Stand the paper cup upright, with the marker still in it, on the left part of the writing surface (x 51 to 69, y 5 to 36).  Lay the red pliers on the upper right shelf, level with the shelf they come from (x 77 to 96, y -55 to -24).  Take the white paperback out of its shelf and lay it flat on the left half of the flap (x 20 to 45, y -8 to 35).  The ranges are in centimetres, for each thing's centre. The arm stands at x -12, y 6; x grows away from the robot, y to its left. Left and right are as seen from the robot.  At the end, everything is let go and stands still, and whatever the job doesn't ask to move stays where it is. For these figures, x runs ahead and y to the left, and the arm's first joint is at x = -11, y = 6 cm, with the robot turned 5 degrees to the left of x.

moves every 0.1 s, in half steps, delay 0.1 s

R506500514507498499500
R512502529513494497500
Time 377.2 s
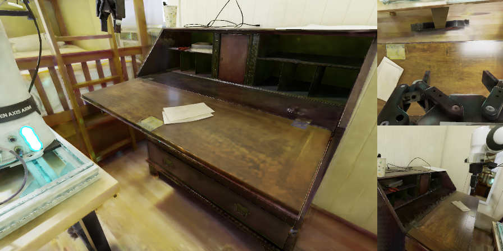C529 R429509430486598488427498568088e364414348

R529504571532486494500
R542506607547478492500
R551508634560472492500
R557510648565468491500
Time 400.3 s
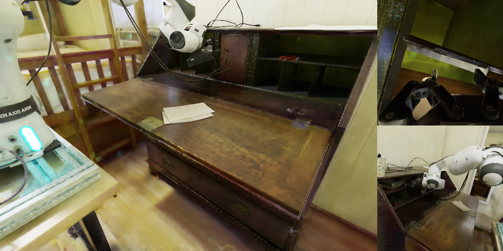C529 R522530537541517589412534534066e405462434

R492500498
hold
hold
R504502502
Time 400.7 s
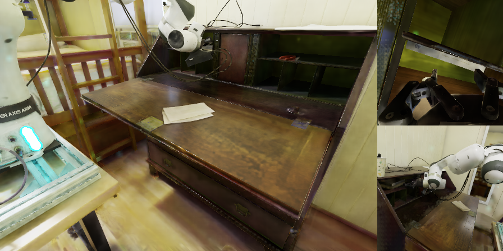C529 R520530536541517590412534533066e404461433

R506500501
R506500501
R506500501
R506500501
R506500501
R506500501
R504500506502500501500
R500500513503502504500
R490498529506504505500
R482498545509506509500
R477498558512508513506
R476500564512512513506
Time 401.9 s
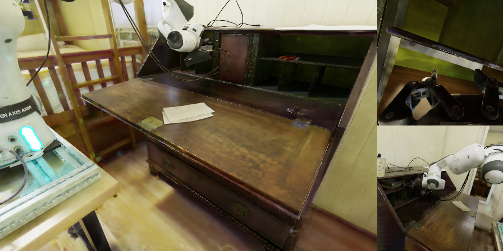C529 R518529540540516590411532534067e404461433

R477504567511514514508
R476508569511514514500
R487514561508510511500
R502510548505510507500
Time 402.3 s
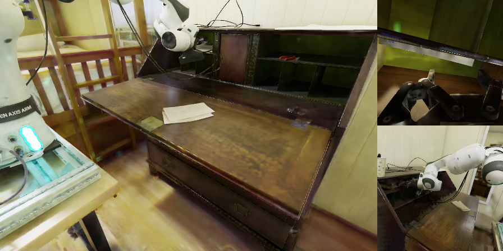C529 R511529550542513590411524538075e405462434

R521502524504510505500
R523504512503510504500
R518508505501508503500
R512514504499506502500
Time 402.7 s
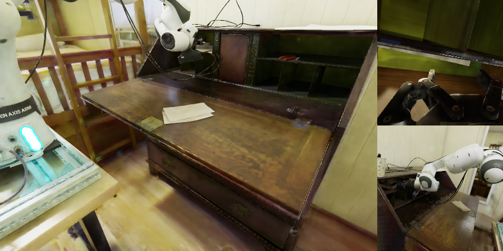C529 R513527553543511590411522540075e409463433

R507514504498506504500e498518508
R504516505498506504500e495516509
R502514505
R499514506
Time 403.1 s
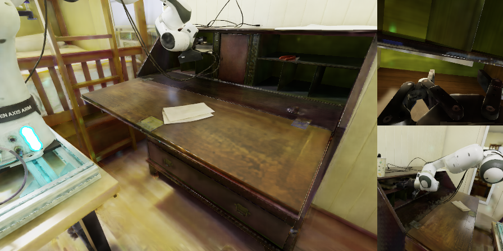C529 R514528553545512589412521542075e409464432

R500510504
R501504503
hold
R504496497
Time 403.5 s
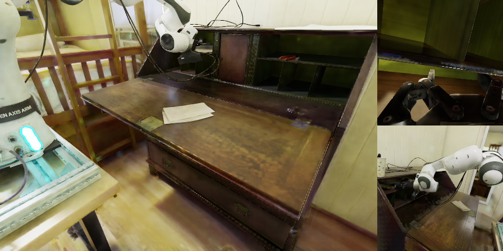C529 R513530554545513588412522542075e409465433

R504496497
R502498496
hold
hold
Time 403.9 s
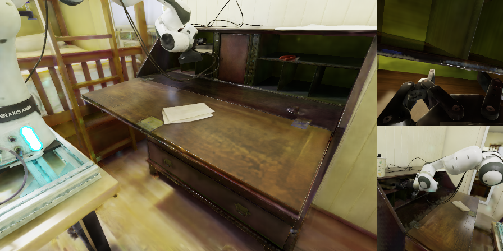C529 R514529554545513588412523542075e409466433

hold
R502500501
R503500504
R506500510
R507500517
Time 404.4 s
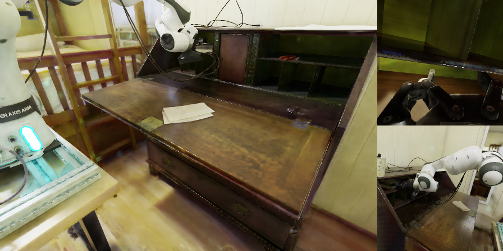C529 R514529554545513588412521542075e409466434

R512500524
R515500528
R519502530
R523502530e517558511
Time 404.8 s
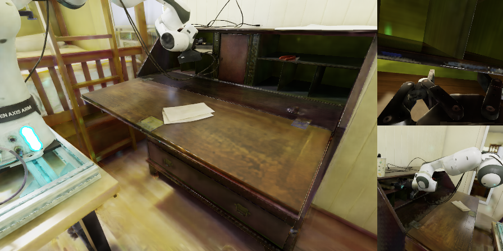C529 R514529557545513588412521542075e409469434

R528502525e519556507
R529502522
R528504512
R530502502
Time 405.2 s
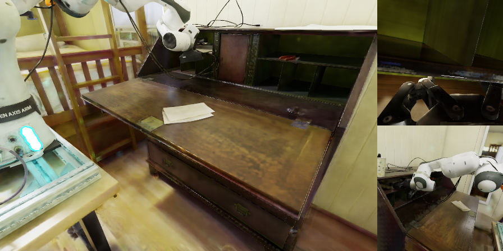C529 R516529560546513588412520543075e411474435

R533500492
R536498487
R530496489498498495500
R524498492496498494500
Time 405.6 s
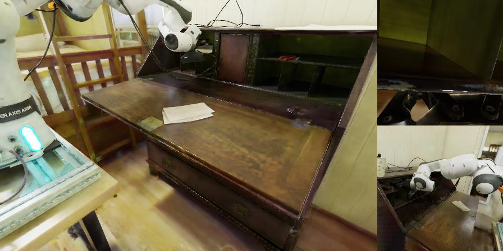C529 R519530559546512588412518544075e412477435

R519498494496496494500
R515500497496496494500
R513500491496496494500
R513500488496496494500
R511500479496496494500
R508500471496496494500
R505500460496496494500
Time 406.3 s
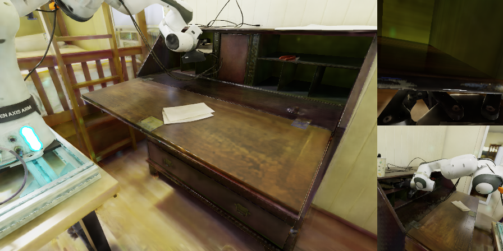C529 R520529558547512588412518544075e413476435

R504500448496496495500
R504500439494498495500
R505500433492500494500
R508500428492500494500
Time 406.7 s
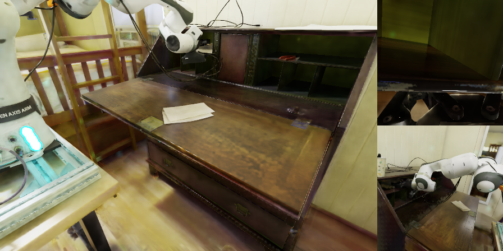C529 R519530557545511589411517543075e412474435

R509498424493500492500
R514498420493500492500
R518498417491500491500
R521496414491502491500
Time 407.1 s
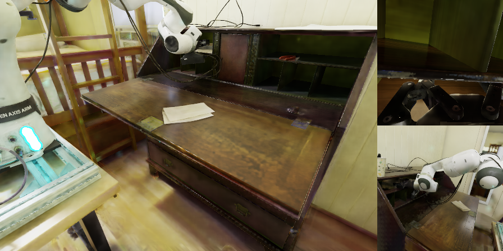C529 R517530552544511589411516543075e410468434

R527496413491502491500
R530496410491502491500
R533496409491502491500
R534496416491502491500
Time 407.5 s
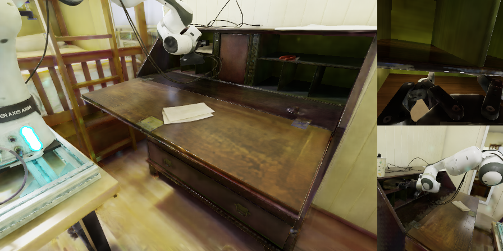C529 R517530548545511589411516543076e408464433

R535496419491502491500
R534496428491502491500
R535496435491500491500e505474487
R536494442489500490500e505478487
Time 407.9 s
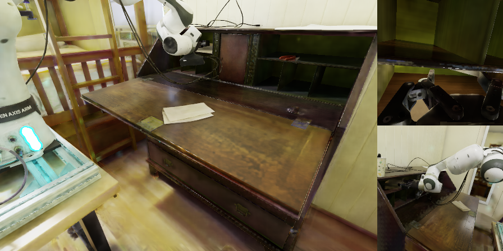C529 R517530544545511589411516543076e408462432

R533494447491500491500
R534496450492502494500
R533496452492502494500
R534496455492502494500
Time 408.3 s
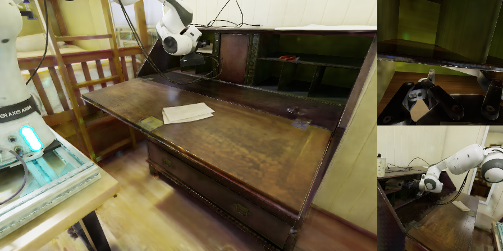C529 R517530543545511589411518542076e407461432

R534496455492502494500
R534496455492502494500
R534496455492502494500
R534496455492502494500
R534496455492502494500
R534496455494502495500
R534496455494502495500
R534496455494502495500
R500500500500500500500
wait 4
R496498494
R491498487
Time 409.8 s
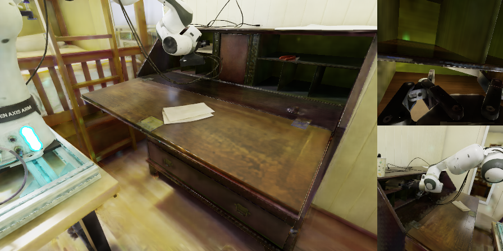C529 R517530543545511589411517543075e407461432

R479496471
R465494453
R449490432495496502500
R434486415491492504500
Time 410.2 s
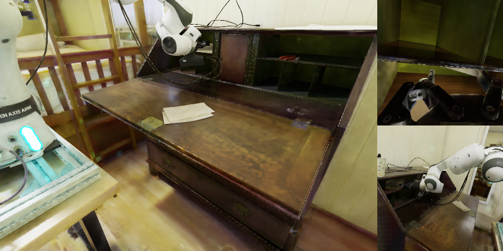C529 R517531540546512588412516544075e406458431

R420480406489486508492
R409478402487480509492e453388442
R410482416496484525492e462400442
R413490433506488541500
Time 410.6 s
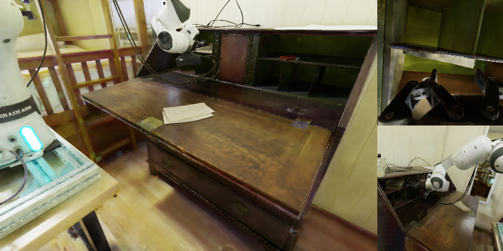C529 R512529530544517588411514542067e403449427

R419500461520496562500
R427506481527500574500
R433508495533502582500
R440508499535504585500
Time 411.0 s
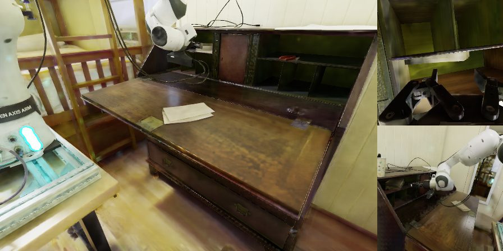C529 R506529525542520589413483545065e401442423

R449506499536506588500
R452504498536506588500
R452504498534508587500
R451504500534508587500
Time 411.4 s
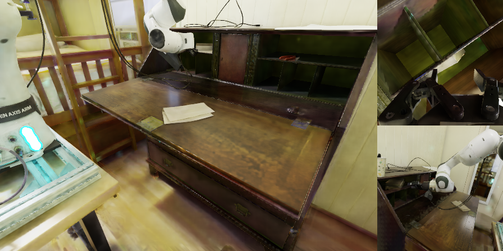C529 R502531526540520590434438543065e404441420

R451504500534508587500e524474463
R451504500534508587500e523476464
R453504499534508587500
R456504498534508587500
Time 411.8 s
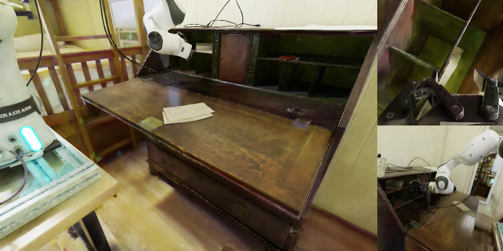C529 R499532528539519590472409531065e407440418

R454506497533510589500
R452506498533510589500
R457504505529508575500
R466502510523504561500
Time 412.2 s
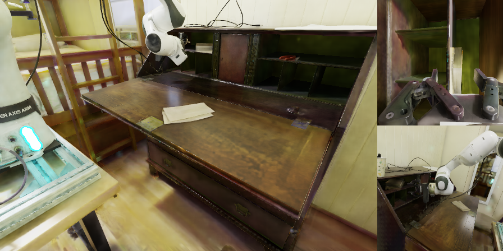C529 R496534529538518591517402513065e410440416

R472498506514502539500
R479496503507498522500
R482496500504496511500
R482496500501496507500
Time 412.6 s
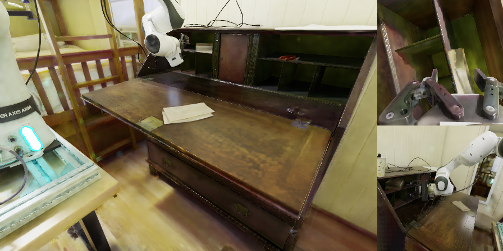C529 R494534530537518591536407504065e411440415

R482496500500496504500
R482496500
R483496498
R486498497
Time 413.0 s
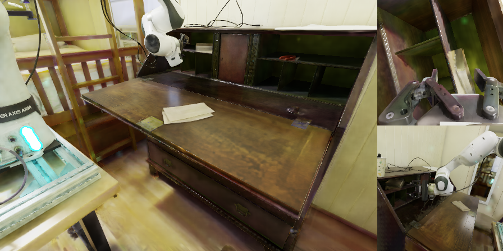C529 R494534531537518591538408503065e411440415

R489500495
R492502494
R495502493
R496502495
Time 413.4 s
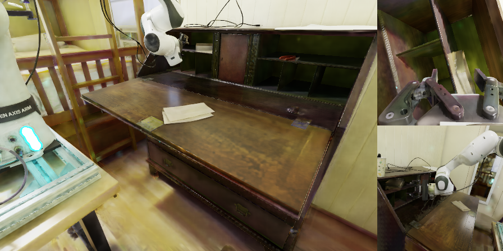C529 R493534530535519592538408504065e411439414

hold
hold
hold
hold
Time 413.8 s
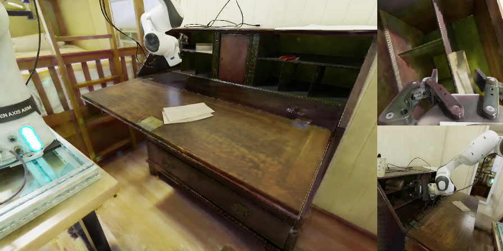C529 R492534530535519592538408505065e411439414

hold
R502502505496500495500
R503504508493502492500
R506510519481504484500
R510518530472508477500
R525516548473508477500
R541514566480508481500
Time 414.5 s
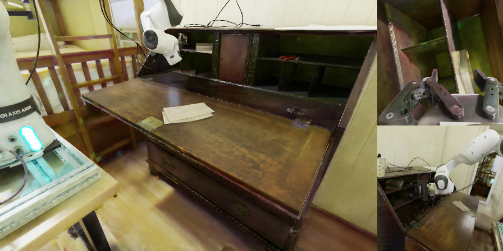C529 R492534531537525589532406513065e411440415

R562518576488506487500
R579526583494506490500
R583532585495506493500
R580536586496504495500
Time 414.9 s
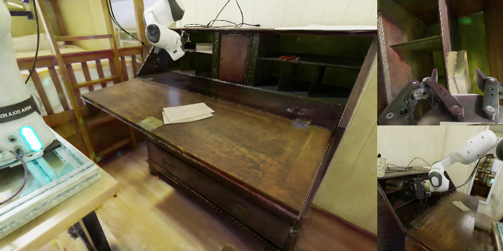C529 R498533538540527588528405516065e411444419

R564536573
R551534558
R535538540
R523542530
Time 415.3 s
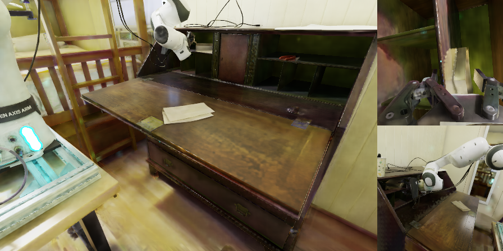C529 R505535546541527587528405517065e415454424

R515536523
R511528519
R509520518
R510516516
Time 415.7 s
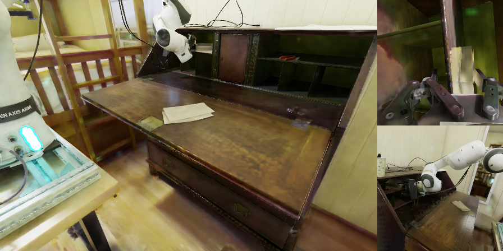C529 R506538547541527587527405517065e416457426

R508516515
R508518515
R495516504
R484510492
